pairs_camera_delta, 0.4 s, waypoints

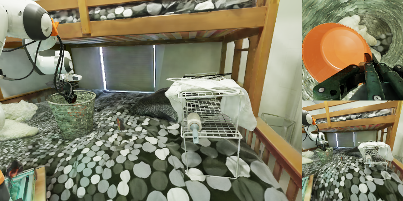R -521 39 1005, 3 96 27, -83 -13 54, 4. Camera 533, -4 -95 -30

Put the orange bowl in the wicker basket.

position x=-1 y=+29 z=+13 rotation rx=+1.6 ry=+1.6 rz=-0.1 grip=-4
